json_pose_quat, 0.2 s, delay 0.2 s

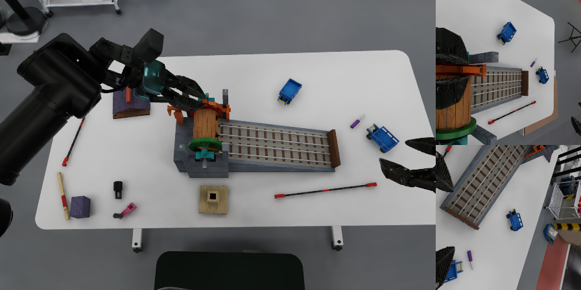R 403 -369 217, 62 40 -67, 53 -85 -1, 75. L 535 66 219, 1 -77 -64, -100 -1 0, 18. Camera 146 -4 860, 39 4 -92, 2 -100 -4
{"right": {"position": [0.403, -0.369, 0.217], "rotation": [0.117, -0.879, -0.251, -0.387], "gripper": 0.075}, "left": {"position": [0.535, 0.066, 0.219], "rotation": [0.300, 0.643, -0.637, 0.301], "gripper": 0.018}}

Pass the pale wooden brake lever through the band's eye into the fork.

{"right": {"position": [0.437, -0.370, 0.190], "rotation": [0.100, -0.909, -0.123, -0.386], "gripper": 0.035}, "left": {"position": [0.532, 0.107, 0.249], "rotation": [0.297, 0.660, -0.612, 0.318], "gripper": 0.021}}
